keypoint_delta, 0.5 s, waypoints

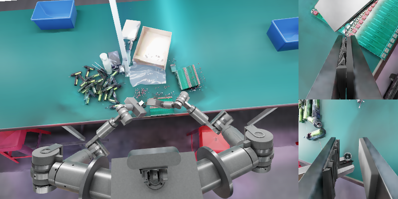R -41 1268 621, -69 62 36, 70 70 14, 17. L -66 1283 602, 49 78 40, 63 0 -77, 0. Camera 1381, -2 89 46, 100 2 0

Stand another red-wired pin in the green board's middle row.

R499500500510509502491490498 L500500500497500504502500497
